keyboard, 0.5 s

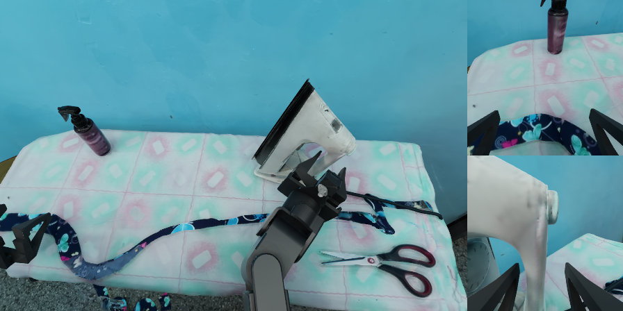R 145 460 258, 59 3 81, 78 23 -58, 49. L -438 479 183, 18 50 85, 98 0 -20, 99. Camera 560, -6 85 53, 100 7 0

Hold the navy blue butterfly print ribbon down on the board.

R> a35 r30 s45
